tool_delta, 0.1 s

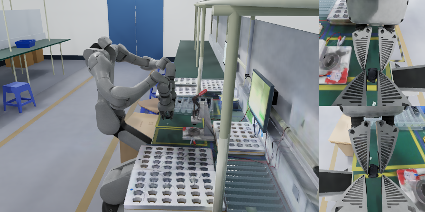R 54 723 1748, 9 85 51, 99 0 -16, 43. L 60 712 1778, -6 85 -53, -99 0 11, 28. Camera 818, 0 34 94, 100 0 0

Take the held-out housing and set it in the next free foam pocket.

R500497502501500501495 L500500500500500500496
